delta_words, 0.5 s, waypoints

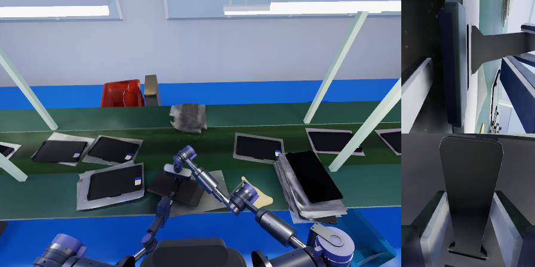R -145 1154 678, -10 97 23, 97 15 -20, 29. L -176 1193 576, 26 38 89, 12 -92 36, 49. Camera 1255, 0 73 68, 100 0 0

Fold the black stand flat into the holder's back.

R tipaway 0 close 12 L right 3 down 2 away 7 tipaway 0 open 1
